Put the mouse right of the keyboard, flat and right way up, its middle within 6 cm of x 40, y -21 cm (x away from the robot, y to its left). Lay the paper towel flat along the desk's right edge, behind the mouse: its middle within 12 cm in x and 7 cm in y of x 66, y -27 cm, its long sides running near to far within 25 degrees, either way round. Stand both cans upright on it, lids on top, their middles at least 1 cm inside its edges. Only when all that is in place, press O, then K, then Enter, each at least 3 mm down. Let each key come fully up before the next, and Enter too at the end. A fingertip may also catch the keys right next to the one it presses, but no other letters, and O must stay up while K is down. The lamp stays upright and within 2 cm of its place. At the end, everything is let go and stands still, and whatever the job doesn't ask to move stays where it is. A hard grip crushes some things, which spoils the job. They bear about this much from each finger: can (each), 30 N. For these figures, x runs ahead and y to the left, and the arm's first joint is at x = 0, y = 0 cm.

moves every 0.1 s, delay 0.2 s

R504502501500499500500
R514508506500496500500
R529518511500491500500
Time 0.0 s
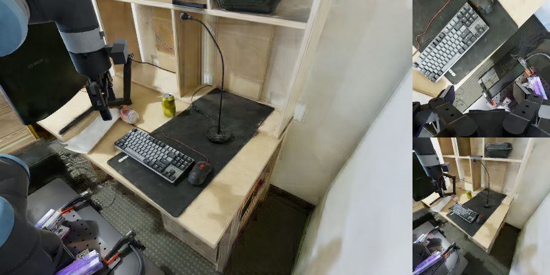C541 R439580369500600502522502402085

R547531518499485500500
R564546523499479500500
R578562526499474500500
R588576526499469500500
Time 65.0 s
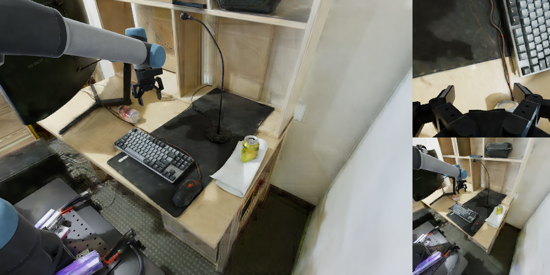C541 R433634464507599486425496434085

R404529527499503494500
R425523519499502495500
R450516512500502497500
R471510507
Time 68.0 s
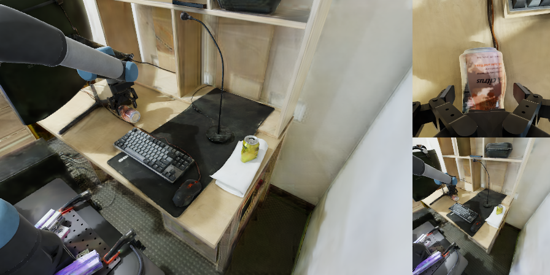C541 R404654474516598487436500424085

R501509497
R501508497
R501508497
R501507497
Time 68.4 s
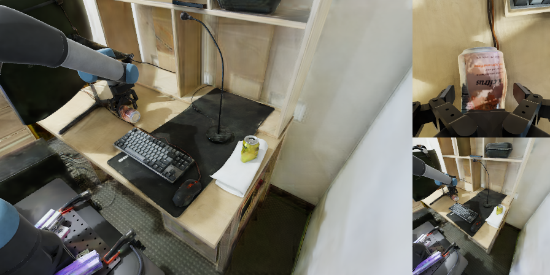C541 R404656473516598487436500423085

R501507497
R501506497
R501506497
R501506497
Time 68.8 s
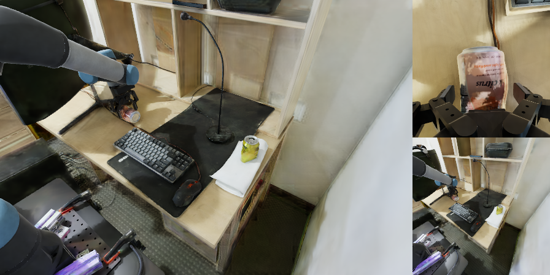C541 R404657473516598487436500424085

R501506497
R501506497
R501506497
R501507497
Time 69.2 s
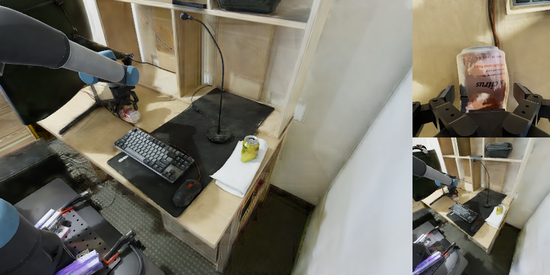C541 R404658473516598487436500423085

R501506497
R501505497
R501504497
R501503497
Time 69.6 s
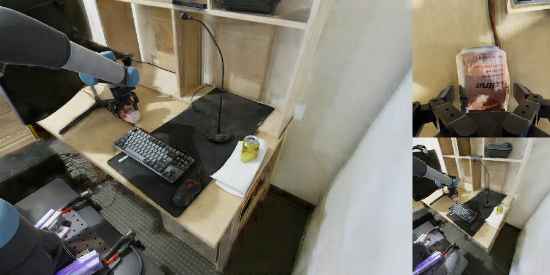C541 R404659473516598487436500423085

R501502497
R500501497
hold
hold
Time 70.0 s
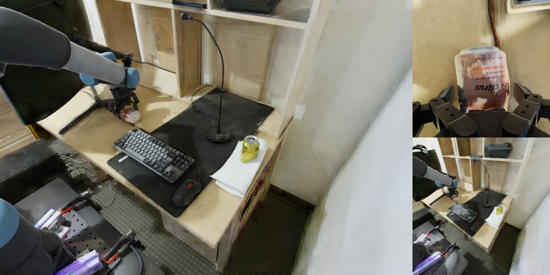C541 R404660473516598487436500424085

hold
hold
R500498502
R500498502
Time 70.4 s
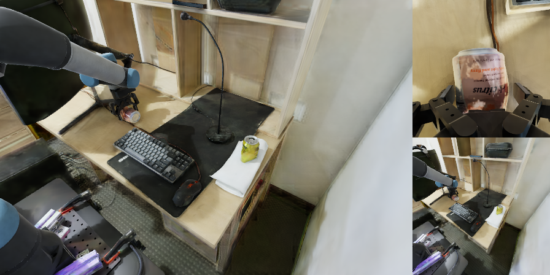C541 R404660472516598487436500424085

R500498502
R500498502
R500498501
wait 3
R500499501500500500485
R500499501500500500485
R500500500500500500485
hold
R500501500500500500492
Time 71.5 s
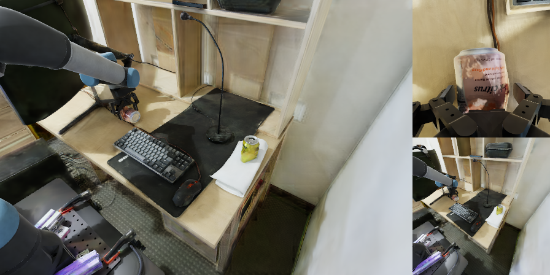C541 R404660473516598487436500424077

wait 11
R500496499
R500491499
R502477496
R505464493502501502500
R513453481505502505500
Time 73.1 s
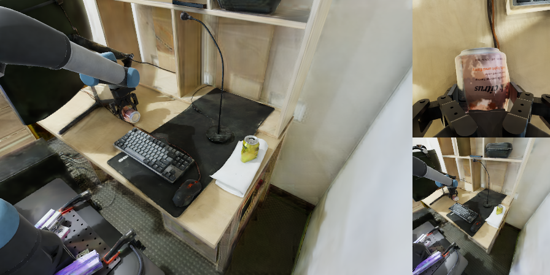C541 R404659472516598487436500424070

R521446469509503508500
R530443457512504512500
R535441448515505514500
R539441443516505515500
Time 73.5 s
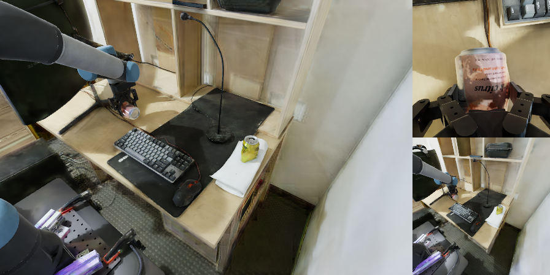C541 R408648467511599491434500425070

R530454455513504512500
R531455454513504512500
R532454452514504513500
R536449447515505514500
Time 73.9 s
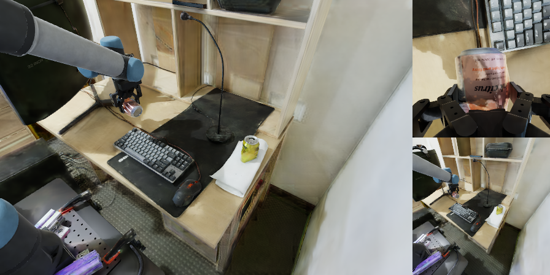C541 R416636455499600502431501428070

R539445442517505515500
R530456455513504512500
R530456453514504512500
R531454452514504512500
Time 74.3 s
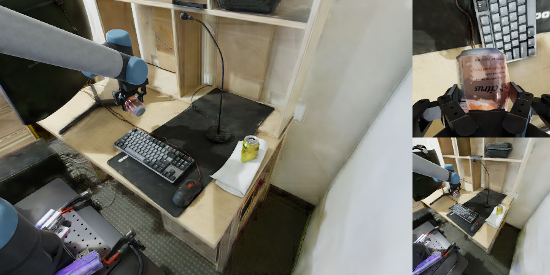C541 R425624443488598515428501431070

R535450447515505514500
R538446442516505515500
R540443440517506516500
R530456453513504512500
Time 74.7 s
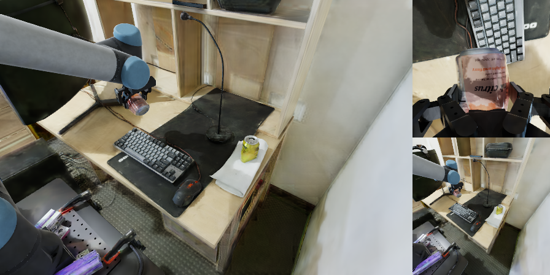C541 R433613431478594526426501433070

R529456454513504512500
R529457454513504512500
R526461459512504511500
R523466465511504509500
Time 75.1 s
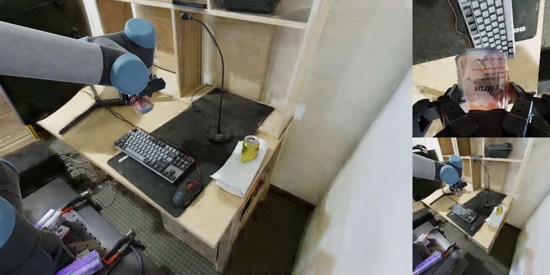C541 R441602419469587537423500436070

R516476476508503506500
R510484485505502503500
R506490492503501502500
R503493496
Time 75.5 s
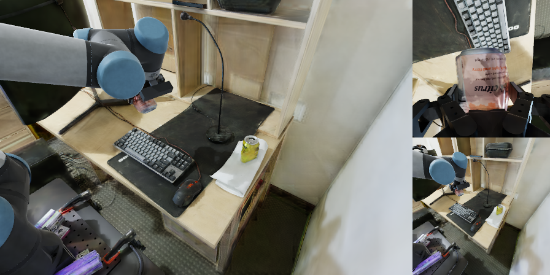C541 R446595411464582545421499438070

R501495499
R501496500
R500496500
R500497500
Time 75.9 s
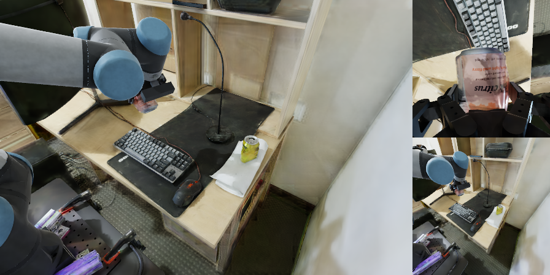C541 R447594410463581546421499439070

hold
hold
hold
hold
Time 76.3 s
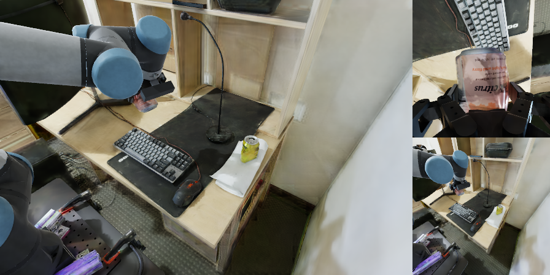C541 R447593410464581547421500439070

hold
R504503501
R516507501501499503500
R533515501503498508500
R555524499506498513500
R577535495510499517500
R597546489514500521500
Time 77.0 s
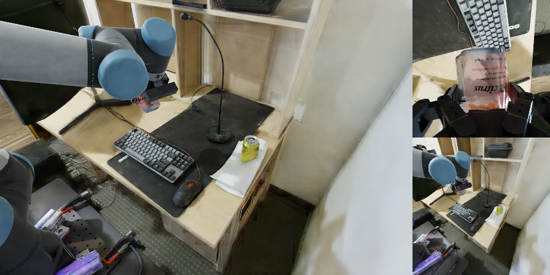C541 R452595410460579547422498438070

R614557481519503523500
R592547483516503518500
R599555474519506518500
R605563465522510517500
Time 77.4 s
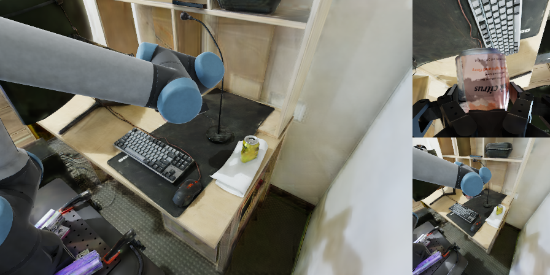C541 R478607407447563557422492438070

R583552470518509513500
R591562461521512513500
R592568453522514512500
R572556461517512510500
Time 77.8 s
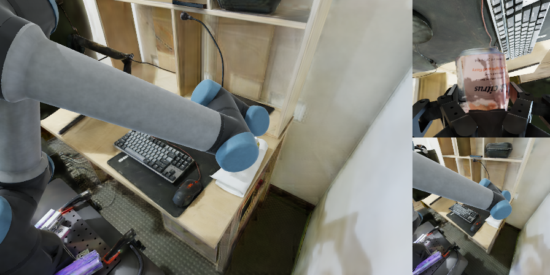C541 R497618401445548569419492441070

R572561455518514509500
R566561454517515508500
R560559455515515506500
R548550462512513505500
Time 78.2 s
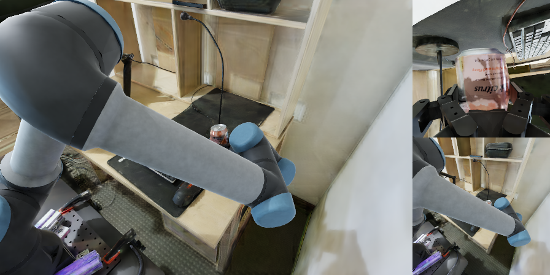C541 R516632391450532581414494449070

R532536473508509503500
R518523483505505502500
R509513491503503502500
R504508495
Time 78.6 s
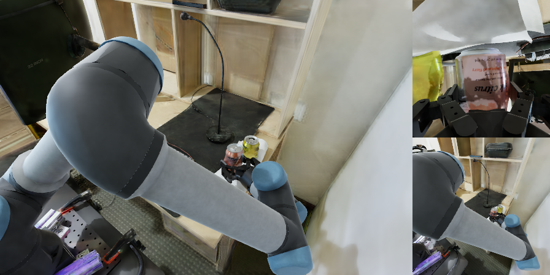C541 R527643382458522588410495458070

R501505498
R500504499
R500503500
hold
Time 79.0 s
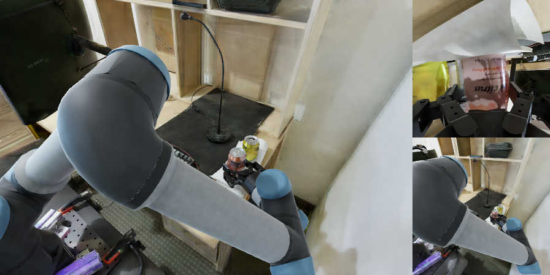C541 R528644381458521589409495459070

hold
hold
hold
hold
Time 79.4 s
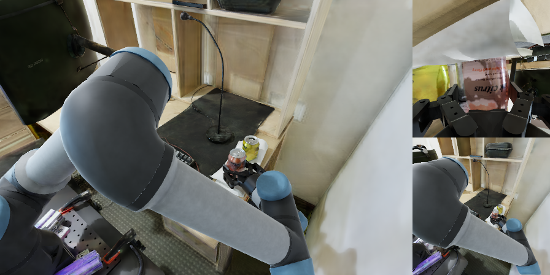C541 R528645381459520589409495459070

hold
R500501500
R500503500
R500504500
R499506500
R499506500
R499506500
R499506500
R499506500
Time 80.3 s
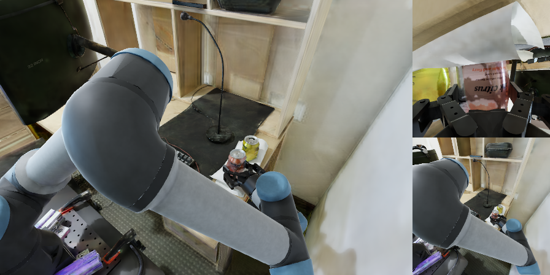C541 R528646381459520589409495459070

R499506500
R499506500
R499505500
R499505500
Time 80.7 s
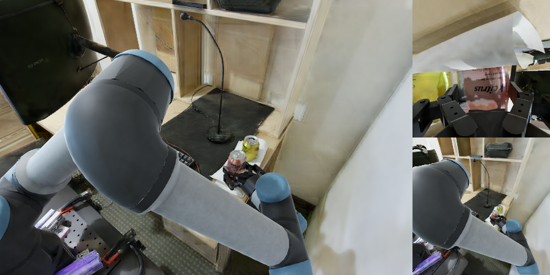C541 R528647381459520589409495459070

R499505500
R499505500
R499505500
R499505500
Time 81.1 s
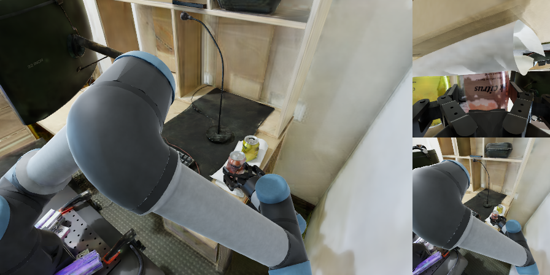C541 R528648381459520589409495459070

R499505500
R499504500
R499503500
R499502500
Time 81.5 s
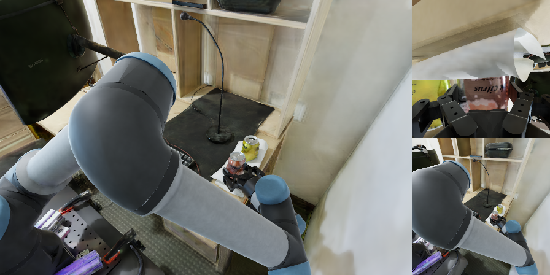C541 R528649381459520589409495459070

hold
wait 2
R499501500500500500515
R499500500500500500515
R499500500500500500515
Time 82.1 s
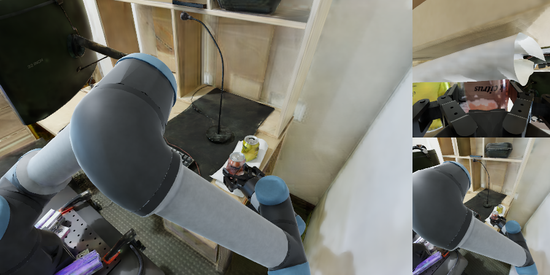C541 R528649381459520589409495459070

R499500500500500500515
R499500500500500500509
hold
hold
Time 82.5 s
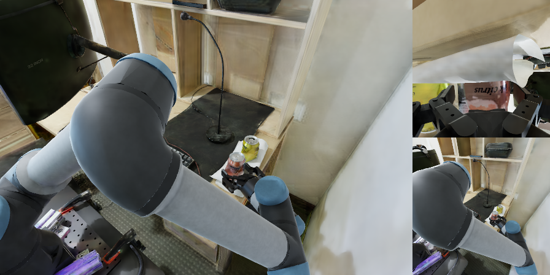C541 R528650381459520589409495459084

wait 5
R503496496
R504493493
R509486483
R513479475
R512468469498498498500
R510458466496497496500
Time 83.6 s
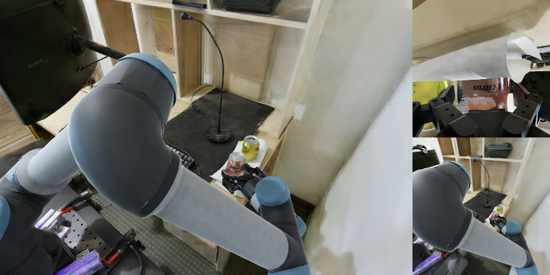C541 R529648379458520589409494459085

R501444469492495492500
R492434472489493489500
R485427477487491487500
R479424480485491486500
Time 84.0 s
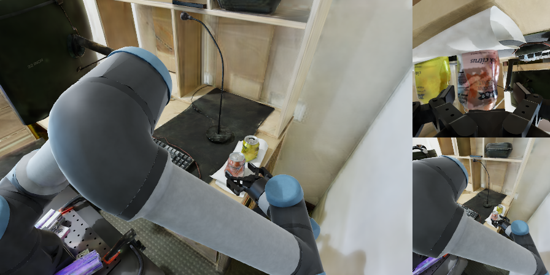C541 R530638371457525586410496456085

R480435484487492488500
R483447487489493490500
R488465492493495494500
R493478495496497496500
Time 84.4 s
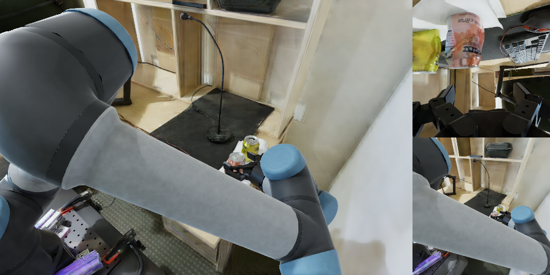C541 R526621367454540580413500450085

R496488498498498498500
R498494499
R499497500
hold
